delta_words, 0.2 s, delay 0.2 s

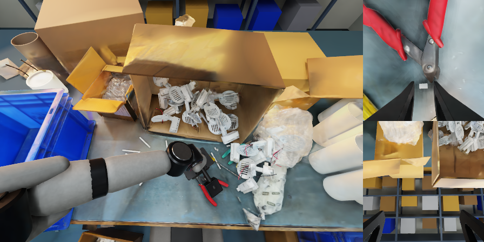R 300 166 38, 2 62 78, -100 0 3, 89. L 51 578 123, 2 100 -5, -85 -1 -53, 23. Camera 590, 0 86 50, 100 0 0

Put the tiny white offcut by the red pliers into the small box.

R close 1 L right 0 close 11
